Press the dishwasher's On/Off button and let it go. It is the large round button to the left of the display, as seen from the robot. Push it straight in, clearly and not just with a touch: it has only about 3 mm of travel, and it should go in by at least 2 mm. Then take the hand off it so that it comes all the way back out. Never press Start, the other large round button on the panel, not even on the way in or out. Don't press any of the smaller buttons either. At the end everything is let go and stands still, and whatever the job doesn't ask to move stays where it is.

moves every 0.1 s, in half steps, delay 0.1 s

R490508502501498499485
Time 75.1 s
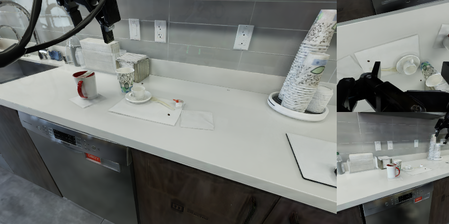C532 R462519349498595533416481550087e380451241

R477518503500496497485
R447540510503492491474
R418560517504488487484
R389580519507482481471
R370592515508480480478
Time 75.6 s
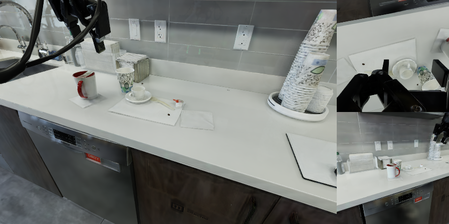C532 R455525352498595532413482547060e379451239

R362600513508480477474
R362602510509480476482
R363602511509482476471
R367602512509482476478
R370602515509480476473
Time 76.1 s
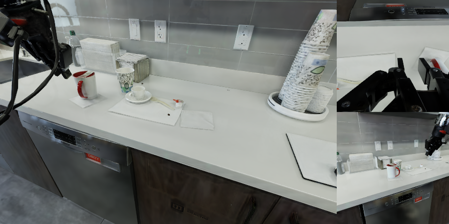C532 R430545357504593536406492533023e374453233

R373602518509480476482
R375604522509480476485
R376606526508480477492
R381610530508480480500
R384612536507482481500
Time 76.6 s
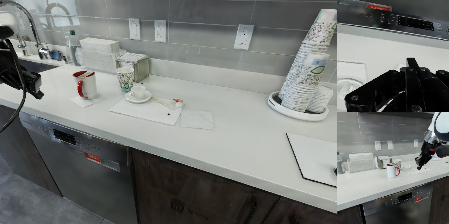C532 R405564361512590542402504520000e371453237

R395606536505484483500
R408602537504484484500
R422590536502486489500
R428582536504488490500
R429574540504488493500e427530615
